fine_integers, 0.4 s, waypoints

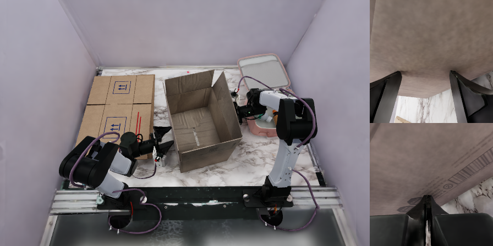R 320 -139 78, -9 96 -27, 75 -11 -65, 0. L 253 103 92, 32 -94 -10, -51 -8 -86, 74. Camera -114 44 854, 49 -1 -87, -1 -100 0
31994,-13851,7834,-16816,-8315,-5098,0,25268,10315,9170,9286,-20263,20071,7421

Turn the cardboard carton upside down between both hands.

32256,-13156,10601,-16385,-8406,-5600,0,26053,9918,10046,9077,-20157,20411,7548
